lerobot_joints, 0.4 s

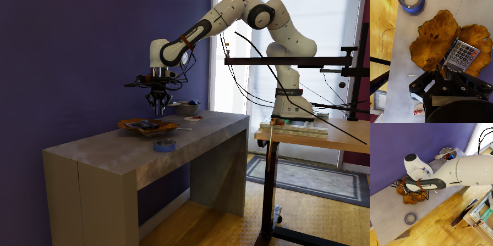R joints 71 48 -39 -94 41 130 91, 531 431 104, -1 5 -100, 97 26 0, 21. Camera -186 1512 336, 46 -86 -22, -88 -47 1
{"j1.pos": 70.7, "j2.pos": 48.5, "j3.pos": -38.6, "j4.pos": -94.2, "j5.pos": 40.7, "j6.pos": 129.8, "j7.pos": 90.8, "grip.pos": 24}

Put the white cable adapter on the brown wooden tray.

{"j1.pos": 68.5, "j2.pos": 38.5, "j3.pos": -33.8, "j4.pos": -108.3, "j5.pos": 33.4, "j6.pos": 136.3, "j7.pos": 51.6, "grip.pos": 30}
